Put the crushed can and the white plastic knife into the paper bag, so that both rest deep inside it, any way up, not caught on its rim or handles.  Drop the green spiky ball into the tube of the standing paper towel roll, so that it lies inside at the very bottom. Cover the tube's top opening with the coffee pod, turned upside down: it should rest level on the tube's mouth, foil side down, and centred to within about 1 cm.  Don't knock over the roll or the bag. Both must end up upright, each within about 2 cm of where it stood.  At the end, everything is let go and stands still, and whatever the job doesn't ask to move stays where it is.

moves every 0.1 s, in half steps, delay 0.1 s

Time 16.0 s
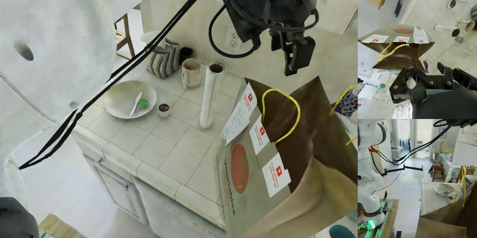C551 R554577350527595512485492599069e448555272

R450530526493508500500
R442528524493508500500
R434524522491510501500
R423522524491512501500
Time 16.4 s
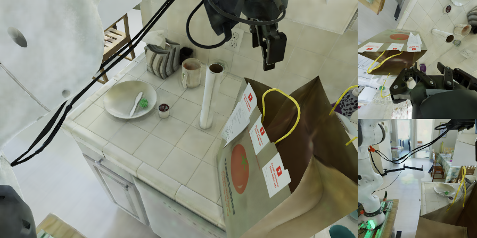C551 R545581357526596510486493599069e446555273

R437518516491510501500
R436528514490510499500
R436538511490510499500
R428548516490512499500
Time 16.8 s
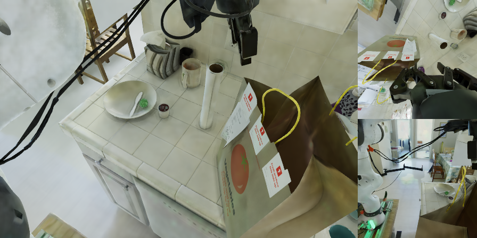C551 R535583363525596508488495599069e443554273

R444540509492510498500
R447546509493510497500
R451552512496510493500
R448564518496510493500
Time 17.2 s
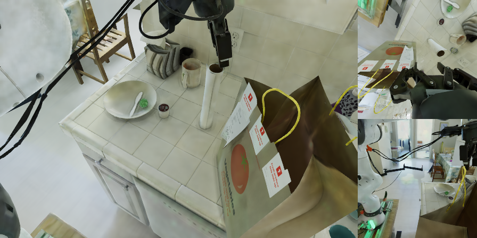C551 R526588367523597505491497599069e440554272

R458554512497508492500
R457556515497508492500
R456558516497508492500
R450564522496508490500
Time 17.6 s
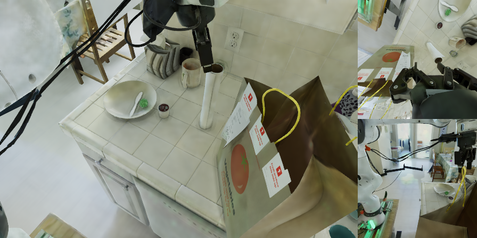C551 R518596372524597504492497600069e437553271

R460552515497508492500
R461554517497508492495
R462558519497508492495
R456564525497508492500
